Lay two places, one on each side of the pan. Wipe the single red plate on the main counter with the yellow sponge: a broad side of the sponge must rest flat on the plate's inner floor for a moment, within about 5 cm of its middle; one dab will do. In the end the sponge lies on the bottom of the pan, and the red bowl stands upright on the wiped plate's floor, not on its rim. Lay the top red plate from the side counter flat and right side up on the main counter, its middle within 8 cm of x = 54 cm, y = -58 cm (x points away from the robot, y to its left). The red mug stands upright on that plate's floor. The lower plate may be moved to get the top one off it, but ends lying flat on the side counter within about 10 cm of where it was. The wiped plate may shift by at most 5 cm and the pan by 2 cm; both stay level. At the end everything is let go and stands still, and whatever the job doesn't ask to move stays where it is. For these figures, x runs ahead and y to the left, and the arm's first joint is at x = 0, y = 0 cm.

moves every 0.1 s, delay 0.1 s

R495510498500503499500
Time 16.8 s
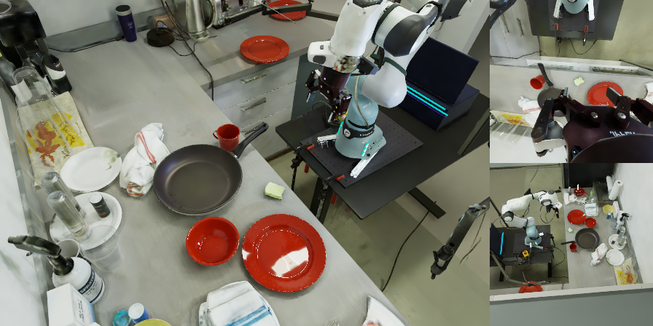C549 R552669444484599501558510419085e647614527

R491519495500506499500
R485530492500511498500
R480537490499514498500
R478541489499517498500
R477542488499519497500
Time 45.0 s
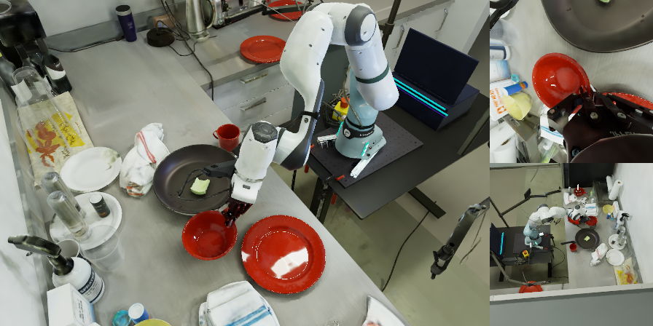C549 R486730385472593478574536557008e564620486

R506495504
R505495503
R504495503
R503497502
R503499502
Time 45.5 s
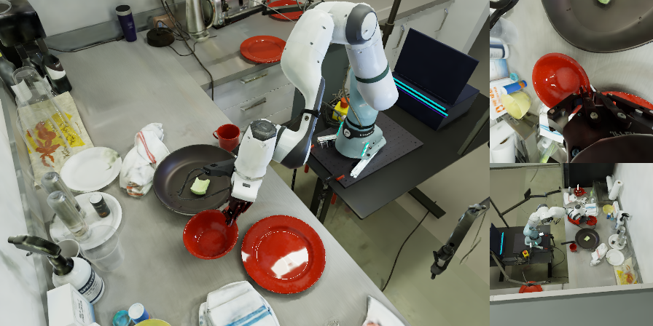C549 R487728386473594478574534558008e565619487

R502500502
hold
hold
hold
hold
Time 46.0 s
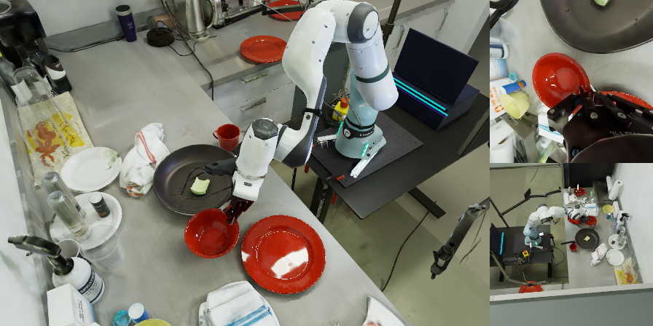C549 R488728386473594479574534559008e567618487

hold
R499500498
R499500498
R499500498
R499500498
R499500498
R499500498
R499500498
R499500498
R499500498
R499500498
R505492497500502500492
R511483496500503500492
R525482494500506500492
R536483494501508500492
R547489496502511500492
R553494499503512500492
R553497502503513500492
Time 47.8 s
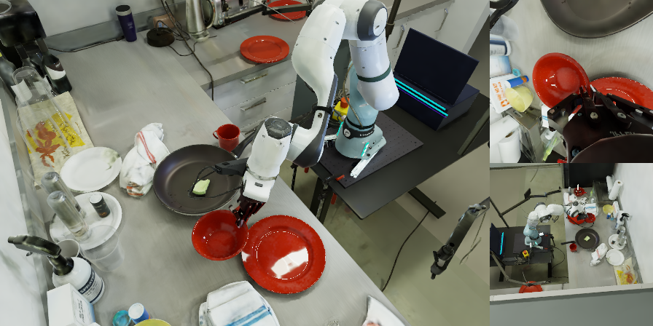C549 R499723380473594478578535553008e572615486

R551498504503514501492
R549499505503514501492
R547499505503515502492
R545500505503514502492
R544501504503514503492
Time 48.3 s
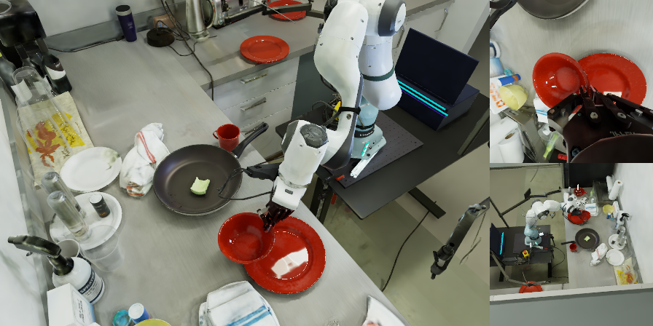C549 R519723377472594482585533541008e581611483

R543502504503513503492
R542504504503513503492
R541507503503512503492
R540509503503512504492
R535514503503510504492
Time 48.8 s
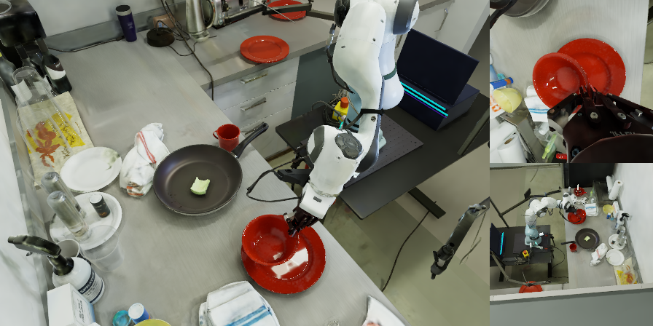C549 R536725374471595487590532529008e587610482

R528516504503508504492
R517513505502505503492
R507516506502504503492
R501518505502503503492
R498520504502502502492
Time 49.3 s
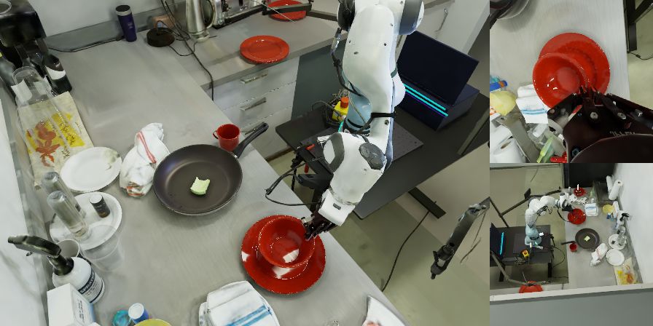C549 R545729374469594490591533525008e589610480

R498516504
R497515503
R496512502
R496512501500501503492
R496512500
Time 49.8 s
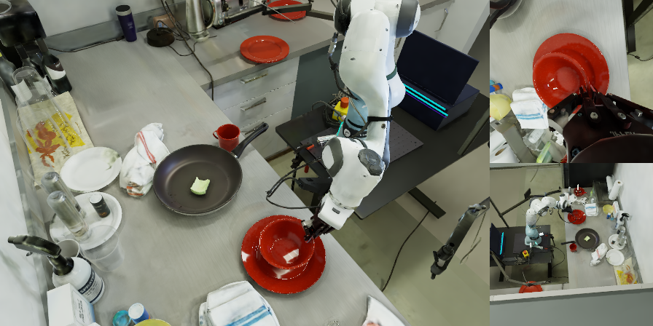C549 R546734375469595491591532525008e586611478

R496512500
R496513500
R496511500
R497508499
R497505499
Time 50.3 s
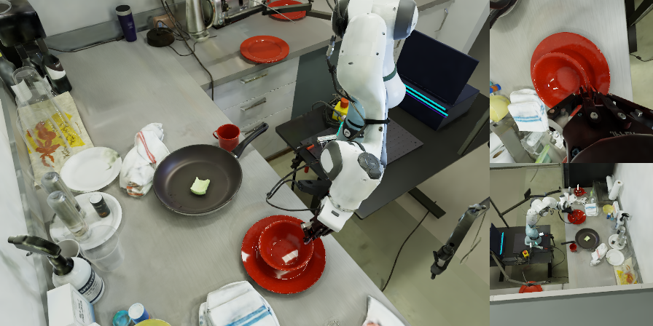C549 R546737375469595492591532525008e585612477

R497503499
R496503499
R496503499
R496503499
R498502499
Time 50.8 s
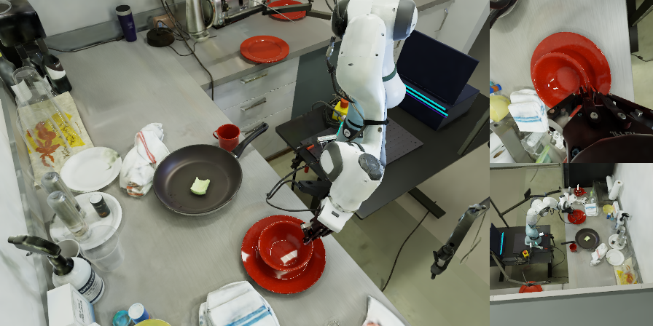C549 R545738375467594491591534524008e585612477

hold
hold
hold
R499500500500500500526
R500500500500500500526
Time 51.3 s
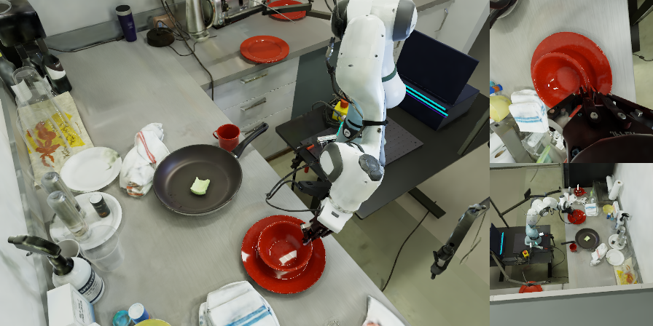C549 R545738375467594491591534524009e585612476

R500500500500500500525
R500501501501500500516
R501502501501500499508
R501502501
R501501501
